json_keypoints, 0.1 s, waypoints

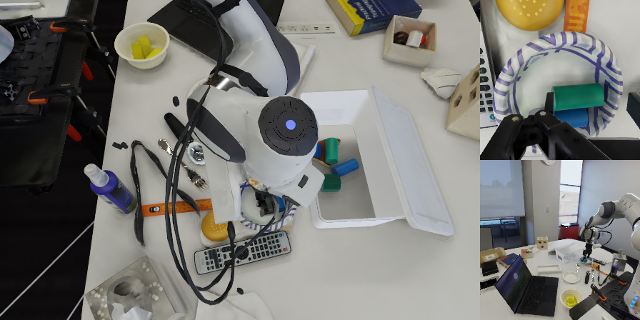R 591 -306 66, -5 18 -98, -13 97 19, 74. Camera 537 -553 689, 3 45 -89, 100 -6 0
{"arm": {"points": [596.9, -328.4, 183.6, 597.3, -352.4, 56.9, 584.6, -260.5, 74.7]}}

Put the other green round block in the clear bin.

{"arm": {"points": [606.4, -328.9, 160.7, 610.2, -354.5, 34.3, 596.7, -262.2, 50.7]}}
